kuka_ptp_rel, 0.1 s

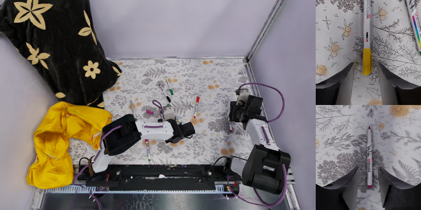R joints -18 67 33 -16 -12 -13, 281 -366 84, 66 0 -75, 1 -100 1, 29. L joints -68 119 76 -41 -43 -81, 230 -20 24, 69 18 -70, 25 -97 -1, 35. Camera -170 11 972, 50 2 -87, 0 -100 -2

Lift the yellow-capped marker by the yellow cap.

R: GRIP(28.4)
L: GRIP(35.8)
